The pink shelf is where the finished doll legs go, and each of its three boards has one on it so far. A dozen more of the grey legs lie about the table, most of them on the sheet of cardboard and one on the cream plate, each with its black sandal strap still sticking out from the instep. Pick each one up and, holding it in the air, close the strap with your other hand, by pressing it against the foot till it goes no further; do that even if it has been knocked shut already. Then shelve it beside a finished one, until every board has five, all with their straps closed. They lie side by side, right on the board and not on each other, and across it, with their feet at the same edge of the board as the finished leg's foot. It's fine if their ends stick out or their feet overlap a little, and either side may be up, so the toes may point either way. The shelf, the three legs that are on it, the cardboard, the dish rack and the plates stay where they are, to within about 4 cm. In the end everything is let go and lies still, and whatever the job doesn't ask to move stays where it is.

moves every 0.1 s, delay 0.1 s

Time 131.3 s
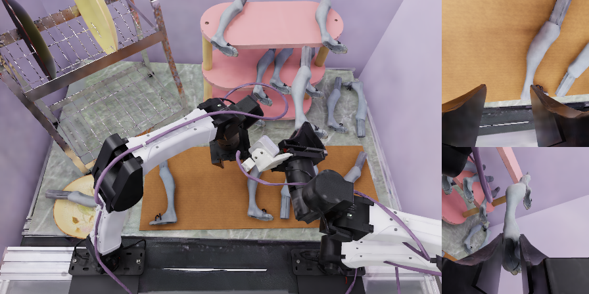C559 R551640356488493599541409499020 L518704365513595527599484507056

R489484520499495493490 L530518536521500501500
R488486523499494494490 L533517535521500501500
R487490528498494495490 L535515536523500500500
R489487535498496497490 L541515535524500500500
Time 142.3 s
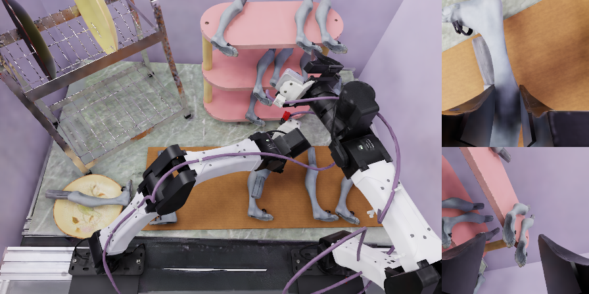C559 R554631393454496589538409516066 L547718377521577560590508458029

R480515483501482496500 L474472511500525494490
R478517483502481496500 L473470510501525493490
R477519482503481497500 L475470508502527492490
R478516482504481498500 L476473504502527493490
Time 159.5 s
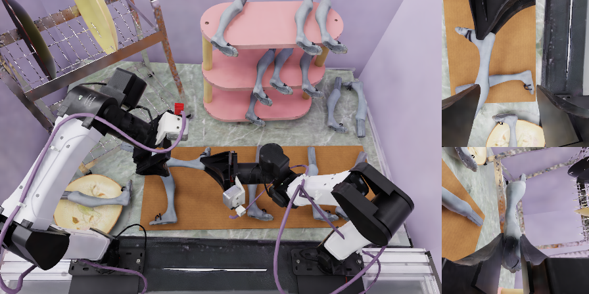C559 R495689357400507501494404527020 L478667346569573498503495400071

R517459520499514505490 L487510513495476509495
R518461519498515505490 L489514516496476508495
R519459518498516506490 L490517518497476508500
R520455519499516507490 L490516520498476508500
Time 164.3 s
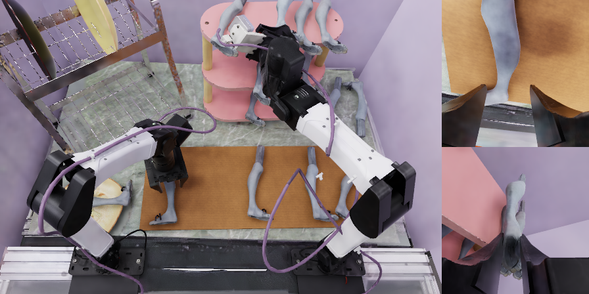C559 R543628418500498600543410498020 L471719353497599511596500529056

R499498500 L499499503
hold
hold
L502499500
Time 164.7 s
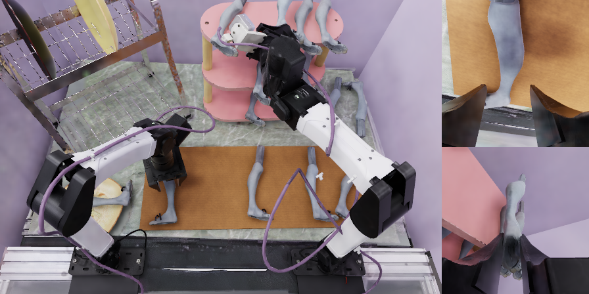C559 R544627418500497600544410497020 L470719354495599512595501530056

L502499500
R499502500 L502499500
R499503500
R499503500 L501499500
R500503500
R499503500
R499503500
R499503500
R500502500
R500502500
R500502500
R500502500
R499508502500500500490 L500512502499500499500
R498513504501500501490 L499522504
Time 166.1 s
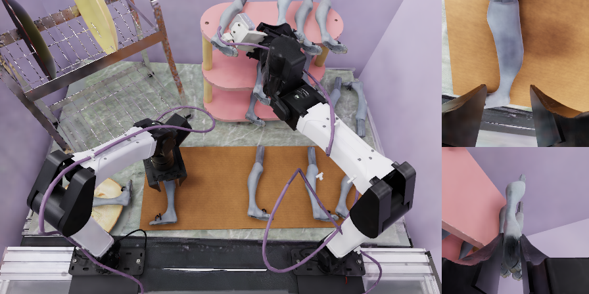C559 R544627418500496600544410496020 L470719354496599512595500530056

R498513504 L498525503499499500500
R499514505 L496529499
R499513505 L497525498
R500513505 L497522499
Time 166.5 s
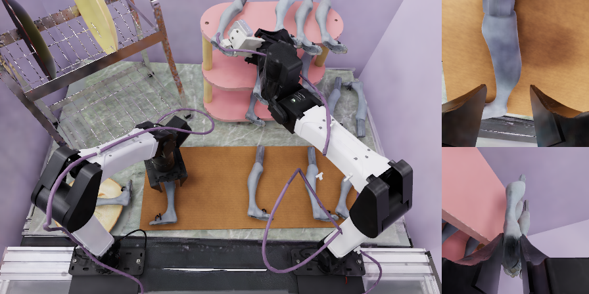C559 R543632419500497600544410497020 L471725356497599512595499531056

R500512505 L497518499
R500509505501501501490 L496515498
R500508505 L496513497
R500507504 L495512495
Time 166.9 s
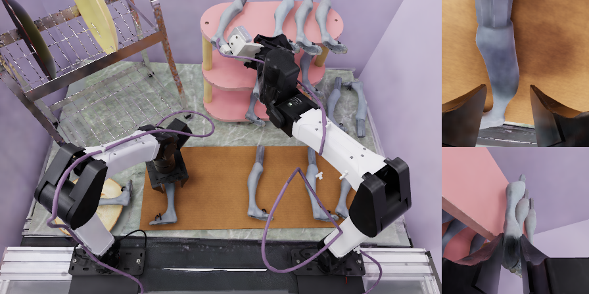C559 R543636420500497600544410497020 L471728357497599513595498532056

R501509504 L495511494497501501500
R501510504500500500490 L495509494497501502500
R501508504 L494509494497501502500
R501505503 L494508493497501502500
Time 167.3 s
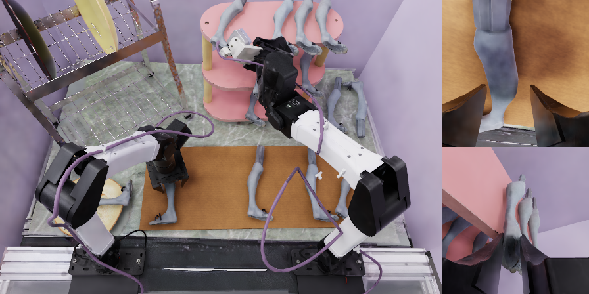C559 R543639420501497600544410497020 L471729357498599514595498532056

R500503503 L495508493497501502500
R499502502 L495507494498501502500
R499502502 L497504496
R499502502 L498502498
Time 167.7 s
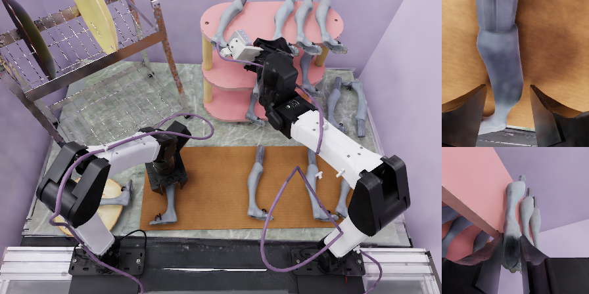C559 R544639420501497600544410497020 L470730356496599512595500531056

R499502502
R499502502
R499502502
hold
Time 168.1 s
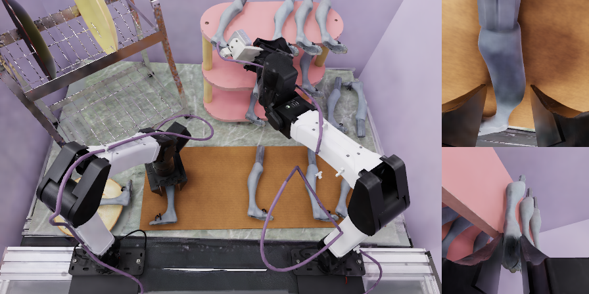C559 R544639421501496600544410496020 L470731355496599511595500531056

hold
hold
hold
R500501500499500499540 L500499500500500500460
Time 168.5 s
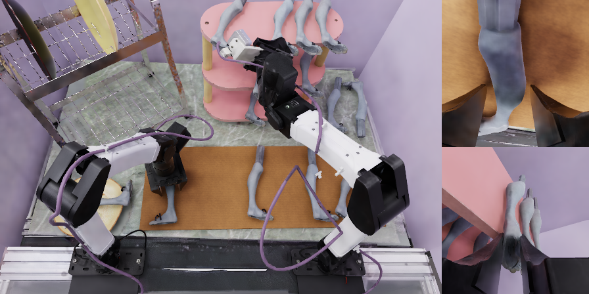C559 R543640421501496600544410496020 L470731355496599511595500531056

R500501500499500499540 L500499500500500500460
R500501500499500499540 L500499501500500500460
R500501500499500499511 L500499500500500500471
R501501500499500499507 L500499500500500500471
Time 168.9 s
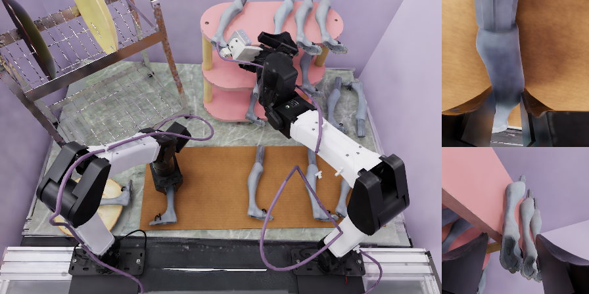C559 R543639421500496600544410496062 L470731355496599511595500531029

L500499500500500500471
hold
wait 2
R501502493499501500500 L500494500
R502502486 L500488500
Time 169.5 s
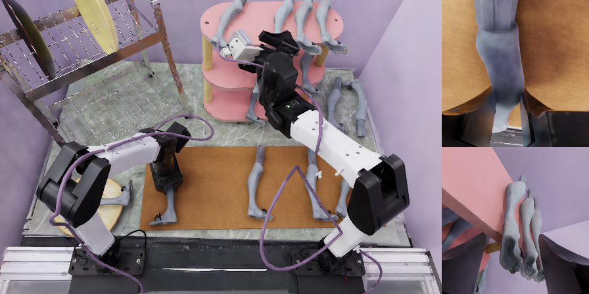C559 R543640421500496600544410496067 L470731355496599511595500531029

R502504476499502501500 L500479501
R502503466500502503500 L501470502
R501501456501502509500 L502461504
R500502450501502514500 L503457504502499498490
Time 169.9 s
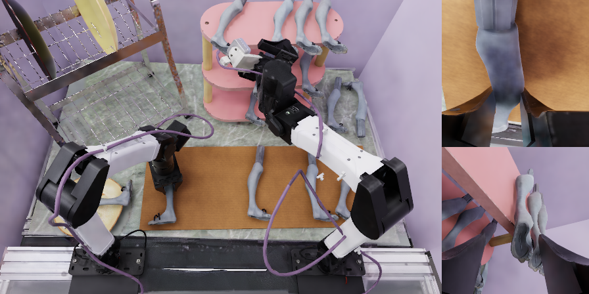C559 R543644416500499600543409500067 L470728355496599510595501531029

R501502456501502516500 L501462502
R497508460500502521500 L500467501500497499490
R493516464499501524500 L500472500499496500490
R494516473498501520500 L500478500500496500490
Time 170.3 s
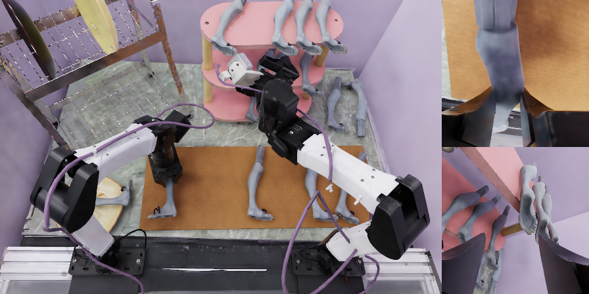C559 R541646404498500600553415500067 L470719356496599512595500531029

R493516474498500522500 L501480502500495499490
R493514475498500524500 L502482503500493499490
R492518472498500527500 L503481505501492498490
R488520471497499528500 L504482507501492498490
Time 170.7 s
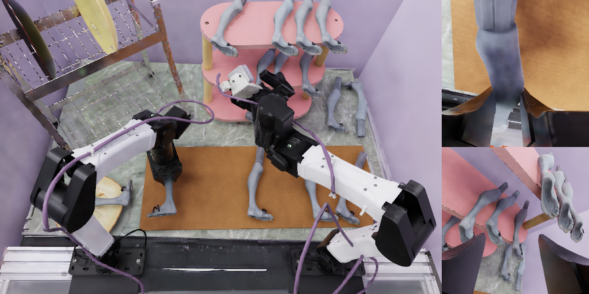C559 R537652397496502600567426504067 L470715357496599510594501533029

R488521472497499530500 L503485506501492498490
R489520473496500532500 L503486505500492498490
R489519474496501533500 L504487506500492499490
R488517474496501534500 L504487506500491499490
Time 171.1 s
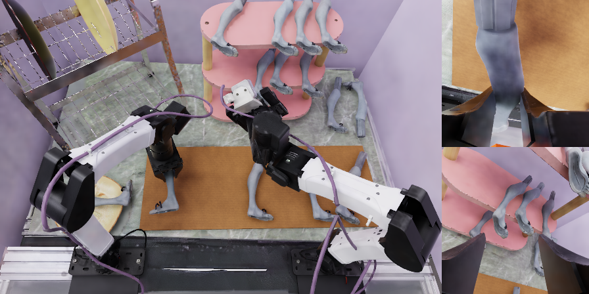C559 R532660389491506599582444510067 L471712358496599511593500537029

R489519474496501534500 L505488507500491499490
R489520475495501534500 L504491506499491499490
R489518475495501535500 L503492506499492499490
R488515476496501535500 L503492506499492499490
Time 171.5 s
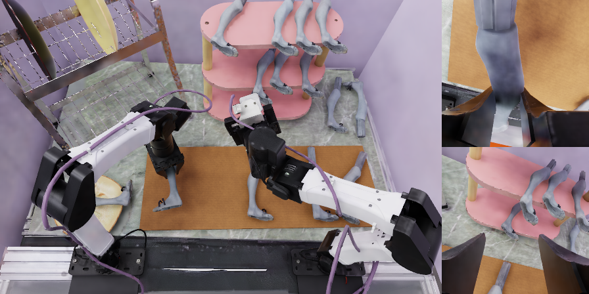C559 R527668382488509599594469515067 L472709359496599511591499542029

R488515476496501535500 L504491506499492499490
R488514476495501535500 L504491507499491499490
R488513477495502535500 L504491507499491499490
R488511477494502535500 L504492506499491499490
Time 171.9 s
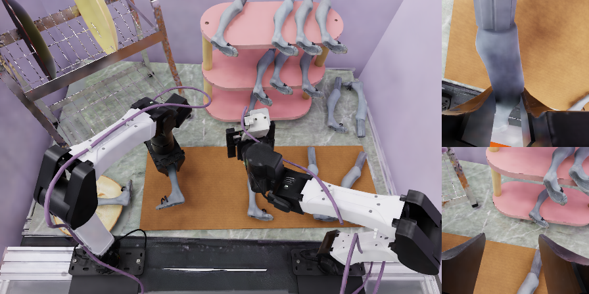C559 R523675375483511598598497518067 L473708361496599511588499547029

R488511477494502535500 L504492506499491499490
R489512477494502535500 L504492506499491499490
R490511477494502535500 L504492506499492498490
R490510477493502535500 L504492506499492498490
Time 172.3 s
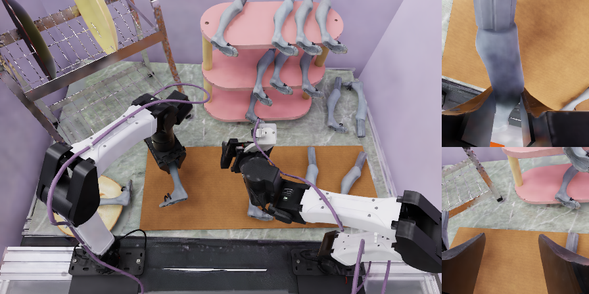C559 R518681368478513597595525518067 L473707362495599510586499551029

R490508478493502535500 L504492506499492498490
R490507478492502535500 L506492506499491498490
R491507478492502534500 L506492506498491498490
R492507478492502533500 L506492505498491498490
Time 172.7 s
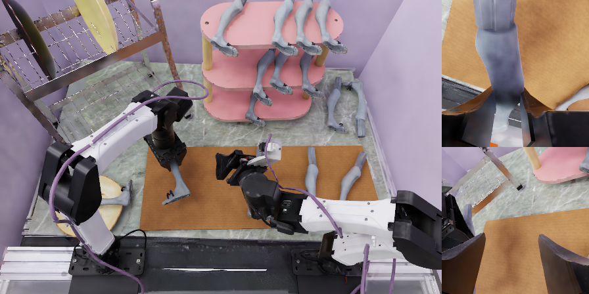C559 R514687361472514595584552517067 L474705364495599510583498556029

R492507478491502533500 L506492505498491498490
R493507479491502533500 L506493505498491498490
R493507480490502532500 L506492505498491498490
R493509480489502531500 L506493505498491498490
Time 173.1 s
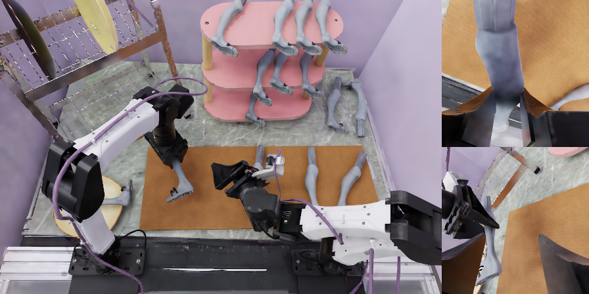C559 R510690354466514593565575512067 L475704365495599509580498560029

R494509480489502531500 L506492505498491498490
R494509480489502530500 L506492505498491498490
R495508481488502530500 L507492504498491498490
R495505483488502530500 L507493504498491498490
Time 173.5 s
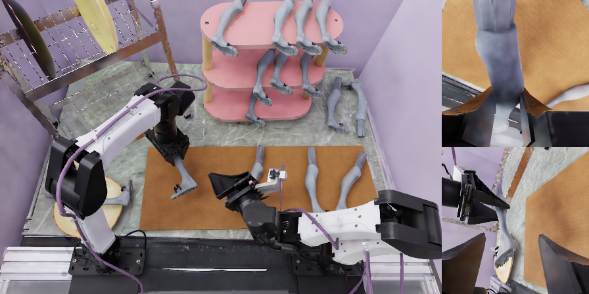C559 R507694347461515591543590504067 L476703367495599509576498565029

R498501489491502523500 L506494502498493498490
R499500491492502522500 L507495502498493498490
R499500492493502520500 L508495502499493498490
R498502490493502519500 L508494502499493498490
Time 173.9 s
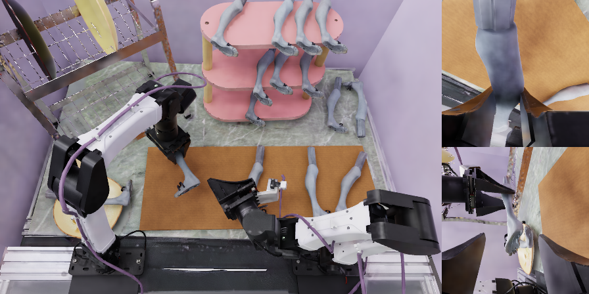C559 R504695343457514589522597495067 L477702368495600508573498568029

R500502493495502513500 L508495501499495498490
R500499497495502513500 L508495501498494498490
R499499501495502512500 L510495501498494498490
R497502502495502512500 L512494502498493498490
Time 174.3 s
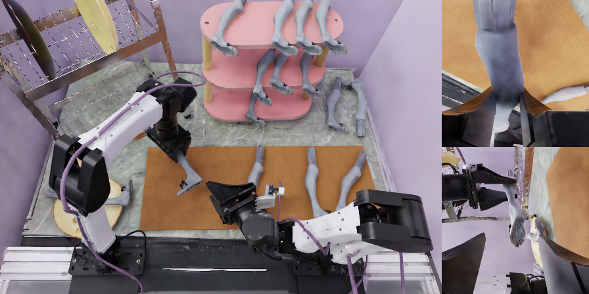C559 R503696341454513588509599490067 L478702369495600508570498571029

R495505501494501512500 L513494502498493498490
R495503501495500510500 L512494500498494498490
R498499500497500508500 L510496498498495498490
R500497501499500506500 L507496497498496499490
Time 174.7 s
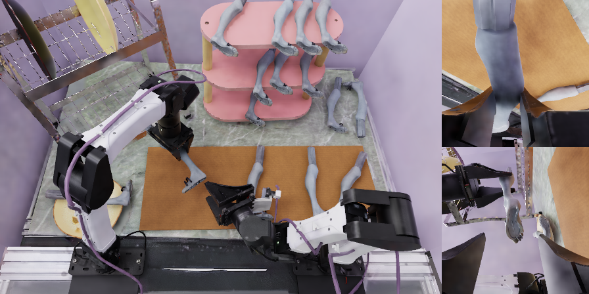C559 R501697341453514587501599485067 L480701370495600508567498574029

R501498500499501504500 L506496497498497499490
L506496497
R502502500 L506497498
R502502501 L506497498
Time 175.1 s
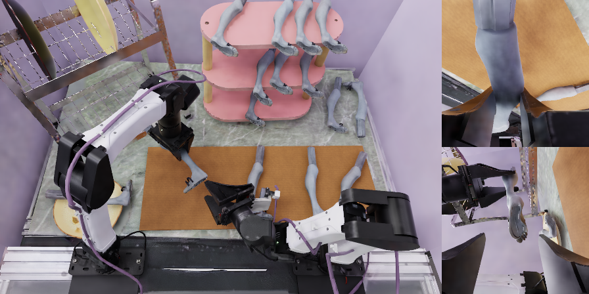C559 R500696341452512587496599484067 L480701370495600507565498576029

R502502500 L504499498
R502502500 L502499499
R502502501
R502502501
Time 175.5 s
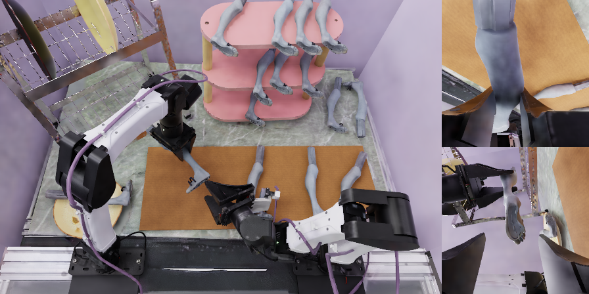C559 R500696341452512587496599484067 L481700369495600505564499577029

hold
hold
hold
hold
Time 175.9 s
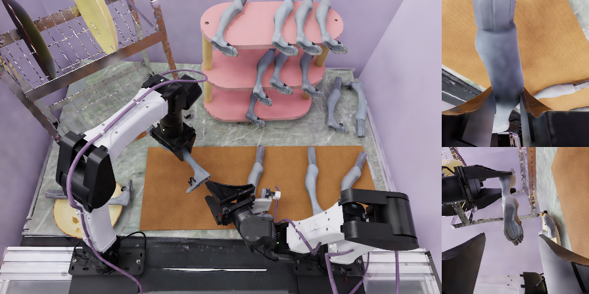C559 R501697342453513587496599484067 L481700369495600505564499577029

hold
R495499505501497500500
R490498510501494499500
R488499514501495499500
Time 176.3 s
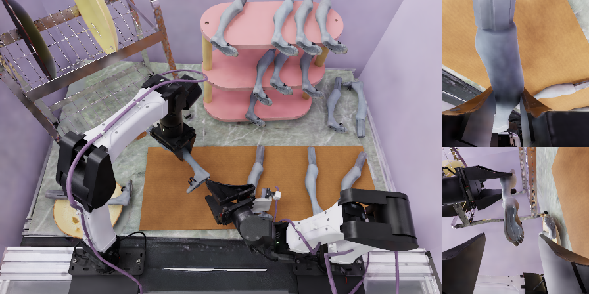C559 R501697343453513588496599484067 L481700369495600505564499577029

R487497513501495499500
R485495508501495501500
R484491507502495502500
R484488507502495503500
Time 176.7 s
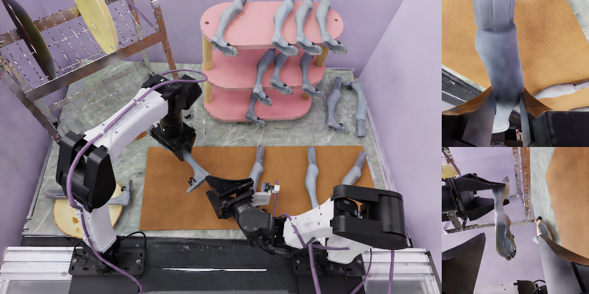C559 R501701347454515587500599483067 L481700369495600505564499577029

R483485508502496504500
R484484506502496504500
R484485506502497504500
R485486507501497504500
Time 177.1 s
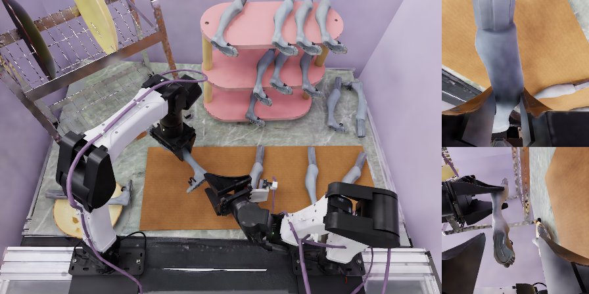C559 R500701349453515587501599483067 L481700369495600505564499577028

R486487506501497503500
R487486505501497504500
R488487502502497503500
R489487501502497503500
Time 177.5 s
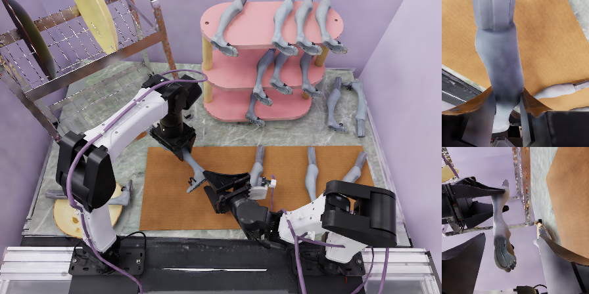C559 R499701351453515587501599483067 L481700369495600505564499577028

R489487501502498503500
R489486501501498504460
R490487501501498503460
R494492501501498502460
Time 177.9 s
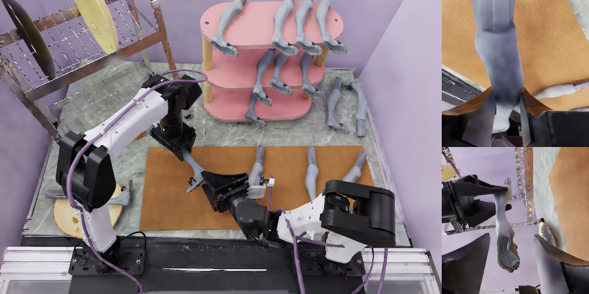C559 R497699351452514587499599484042 L481700369495600505564499577028

R498497500501499500470
R499499500500499500475
R500499500500500500478
R500499500500500500478
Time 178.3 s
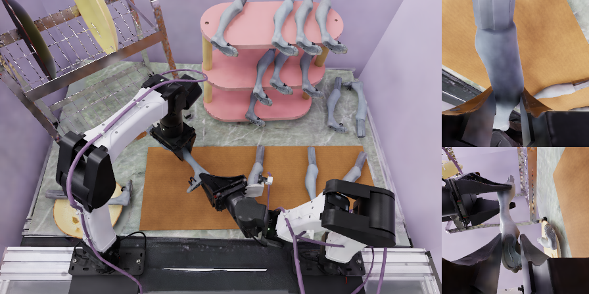C559 R496698351451513586499599485022 L481700369495600506564499577028

R500499500500500500478
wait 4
L499501500500500500540
L500501500500500500540
L505502496500499498540
R500497501 L510503493500498495507
R500496501 L516505487499497493500
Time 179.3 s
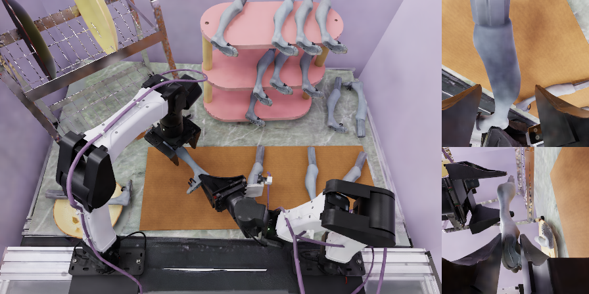C559 R496699351451514586501599484022 L482700369496600505564499577069

R500496501 L518506481499496492500
R500496500 L517502481499496492500
R500496500 L515499483500496493500
R500496500 L512497486501496494500
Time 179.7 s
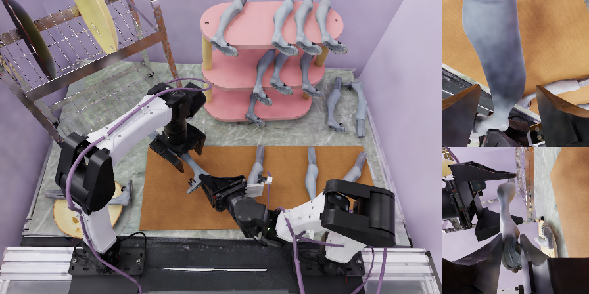C559 R496699351451514586501599484022 L486703365500600503563498577071

R500496501 L510499487500496495500
R500496500 L508499487500497495500
R500496500 L506498488500497496500
R500496500 L504498488500498496500
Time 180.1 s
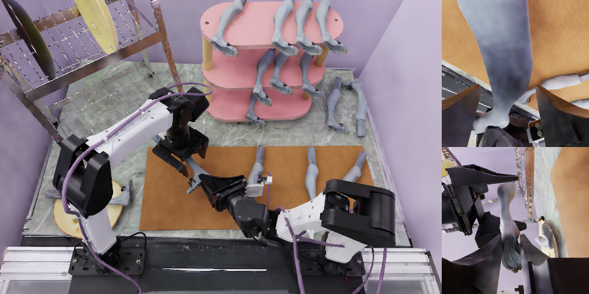C559 R496699351451514586501599484022 L488704362503600503562496578071

R500497501 L504499487500499497500
R500498500 L503499488
L502498490
L502497492
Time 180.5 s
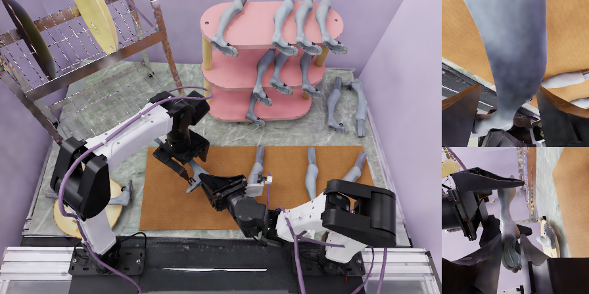C559 R496698351451513586499599484022 L489705360504600502562496578071

L501497494
L500497494
L500497494
L500497493
L500497495
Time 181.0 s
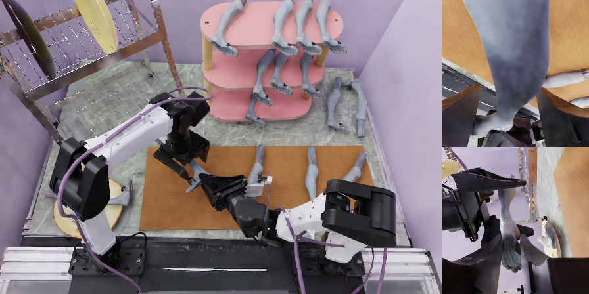C559 R496698351450513586499599485022 L489705360504600503562495579071

L501497497
L500499499
hold
hold
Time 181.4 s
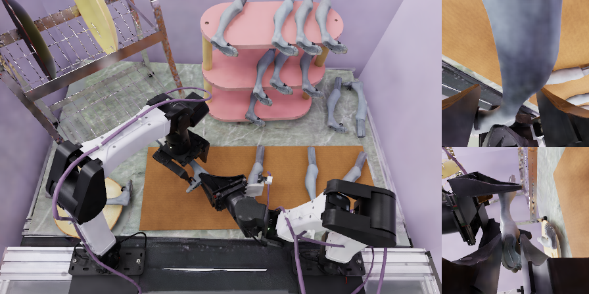C559 R496698351451513586499599485022 L490703359506600503561494579071

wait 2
L503501498
L506500497
L508500496
L507500497
L508499497
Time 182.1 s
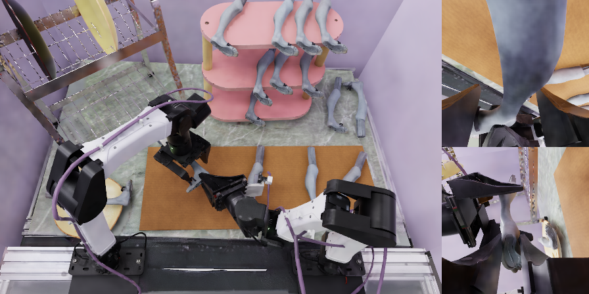C559 R496698351451513586498599485022 L490703358505600504561494579071

L509498497
L508498498
L506498500
L506498500
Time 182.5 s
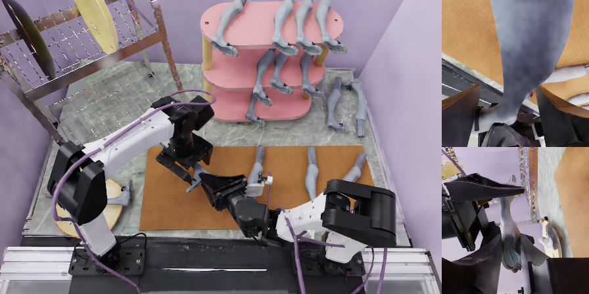C559 R496698351451513586498599485022 L492704357505600504561494579071

L506498500
L506498500
L506498500
L506498500
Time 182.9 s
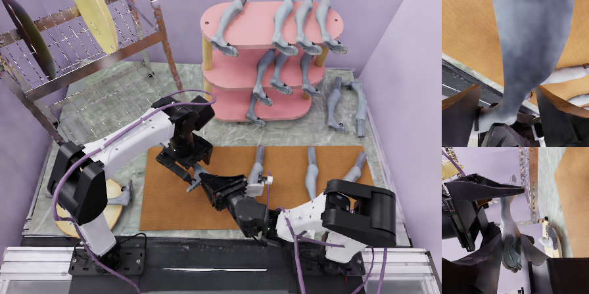C559 R496698351451512586498599485022 L492703357504600504561494579071

L506499500
R500502499 L505499500
R499502499 L505499499
R499502499 L505499499
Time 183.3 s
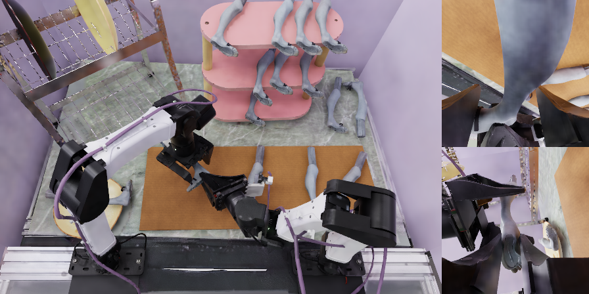C559 R497697352452512587498599485022 L492703357503600504561495579071

R499502499 L504499499
R499502499 L499500501
L494501503
R501505499499500500490 L492489504500500497500
R503509499498501500490 L491478506502500496500
R510522499495505500490 L488467507504501495500
R518536499492509500490 L487460508507501495500
R520537500492510499490 L485466505507501497500
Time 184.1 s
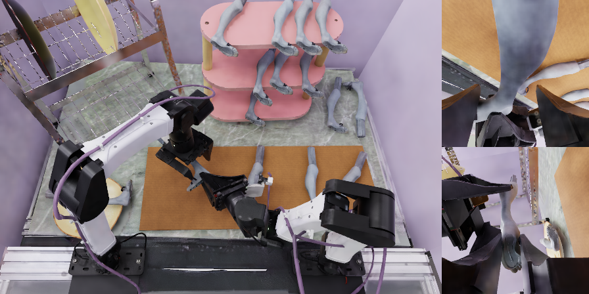C559 R497699352453513587496598483021 L492699359507600504560492580071

R526525507494515502490 L475474503510502499500
R530507516497521506490 L463483504514503503500
R528487523500523508490 L456496505515503506500
R524475525503522508490 L454506506516503507500
